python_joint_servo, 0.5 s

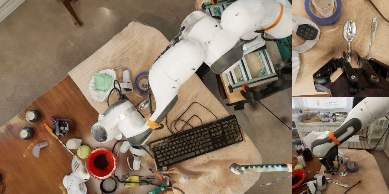R joints 18 56 5 -69 -6 103 -1, 606 235 32, -33 -16 -93, -43 90 0, 30. Camera 555 292 1152, -3 -11 -99, -97 26 0
arm.servo_j([0.321, 0.975, 0.080, -1.211, -0.102, 1.803, -0.017])
arm.gripper.move(0.030)

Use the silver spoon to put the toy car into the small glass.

arm.servo_j([0.317, 0.904, 0.089, -1.222, -0.097, 1.745, -0.019])
